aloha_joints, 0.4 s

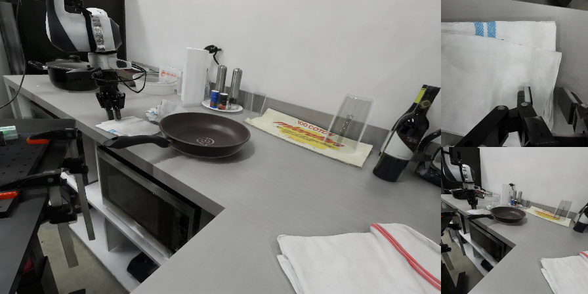R joints 31 32 15 -135 -53 155 57, 299 341 20, 11 -16 -98, -60 77 -20, 35. Camera 305 -518 323, 43 80 -43, 90 -41 14
[0.547, 0.562, 0.266, -2.358, -0.927, 2.704, 0.997, 0.40]

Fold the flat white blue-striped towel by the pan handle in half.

[0.539, 0.565, 0.269, -2.359, -0.924, 2.731, 0.993, 0.00]
